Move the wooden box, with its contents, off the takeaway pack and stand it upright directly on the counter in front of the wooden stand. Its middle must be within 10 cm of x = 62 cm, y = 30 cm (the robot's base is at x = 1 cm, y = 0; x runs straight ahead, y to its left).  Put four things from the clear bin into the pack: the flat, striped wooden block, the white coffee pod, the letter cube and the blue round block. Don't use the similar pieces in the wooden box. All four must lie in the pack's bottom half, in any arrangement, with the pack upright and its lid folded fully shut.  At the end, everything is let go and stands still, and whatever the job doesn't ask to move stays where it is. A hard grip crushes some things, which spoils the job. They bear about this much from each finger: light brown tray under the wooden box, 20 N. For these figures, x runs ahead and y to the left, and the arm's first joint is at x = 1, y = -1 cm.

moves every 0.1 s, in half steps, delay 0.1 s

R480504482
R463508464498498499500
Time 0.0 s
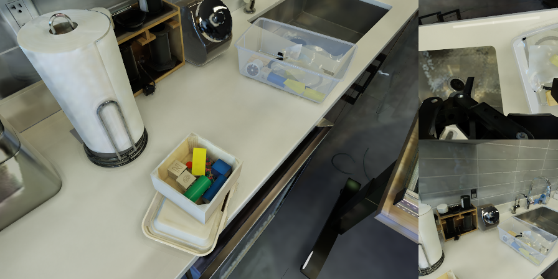C553 R610571419507597525423521439088e692487322

R425514428496496501500
R394520400493494502500
R373522379491494502500
R361522371491494502500
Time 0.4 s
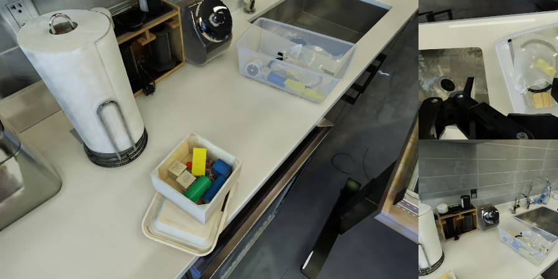C553 R602573410506597524425520436088e691486323

R355522369489496503500
R351522370489496503500
R348524372487496502500
R348524372487496500500
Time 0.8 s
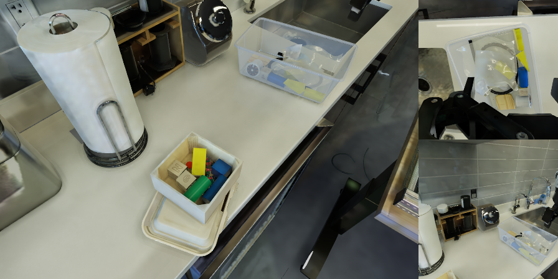C553 R583577390504598521428518432088e686483328

R346526371487496500500
R345526369485494502500
R344528366485494502500
R342528364485496502500
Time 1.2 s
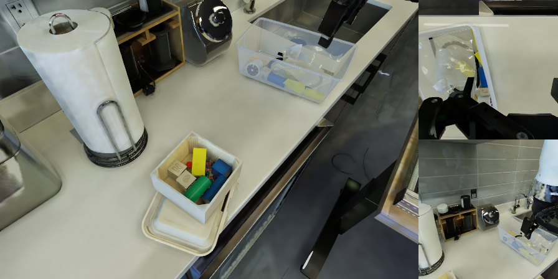C553 R563581372503598518432515428088e673480336

R342528364485496500500
R341526367487496500500
R340528371487494500500
R340528371488496499500
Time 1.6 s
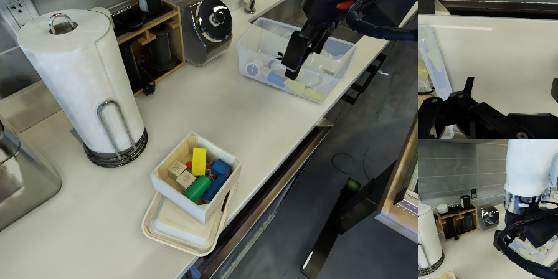C553 R543584351501599512435510425088e656480345

R342530372488496499500
R342530370488496497500
R346530371489496495500
R346528371489496495500
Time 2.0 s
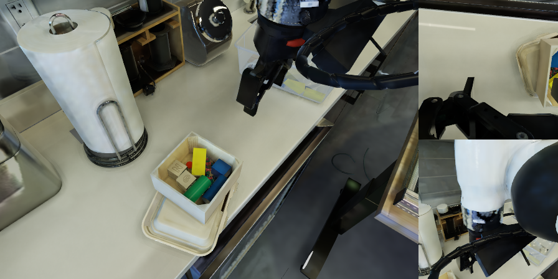C553 R522588332498600507439504421088e635487354

R346530373491496495500
R345534377491498495500
R357552391495500494500
R368568403497502495500
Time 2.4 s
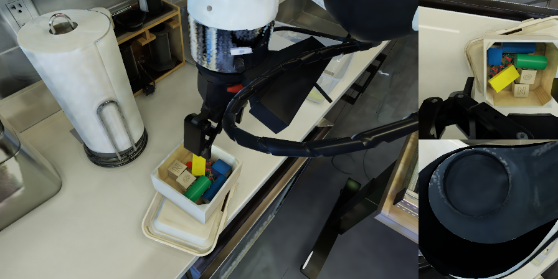C553 R502592312498600501443500418088e614501354

R394574427
R417570448
R445544475
R464518496
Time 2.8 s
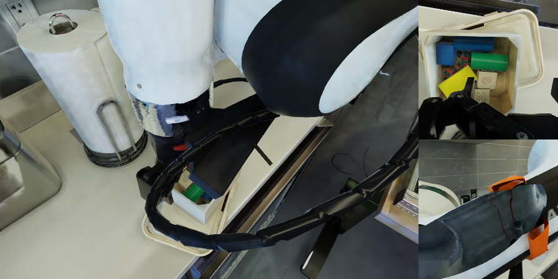C553 R489604300500600499444499417088e599518347

R479496506
R486486511504504499500
R491486508
R495490503
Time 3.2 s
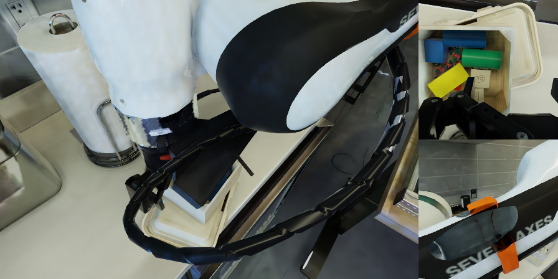C553 R486605300501600499442500418088e596524345

hold
hold
R501506502
R501504502
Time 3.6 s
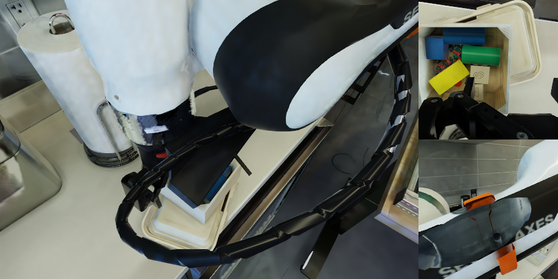C553 R486604300500600500442500419088e596524344

hold
hold
hold
hold
R498516499499498502460
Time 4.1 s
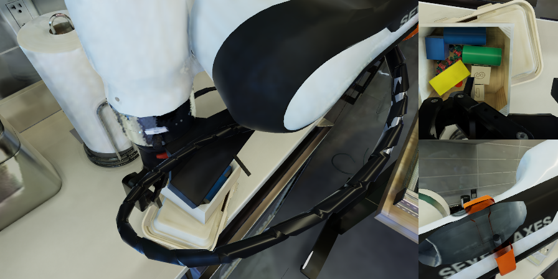C553 R486605300501600500442501419088e596525344

R498532499499498502460
R496548499499498502460
R497562497499498502460
R497562497499498502470
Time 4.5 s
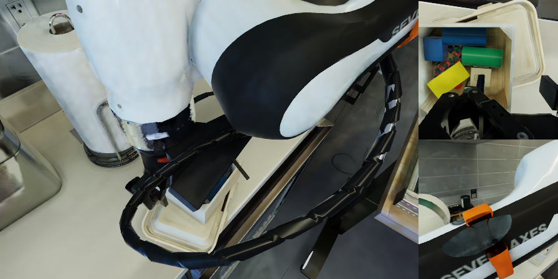C553 R486608300501600500442501419062e596526344

R497558497499498502480
R497538497499498502489
R497520497
R497506497499498504464
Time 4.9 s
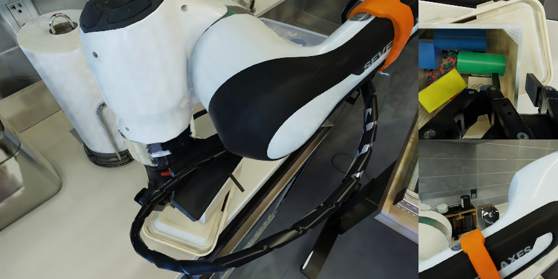C553 R486616300502600500442501419036e594528344

R497500497501498504464
R497500497501498504467
R501500498501498502477
R502500501501498502486
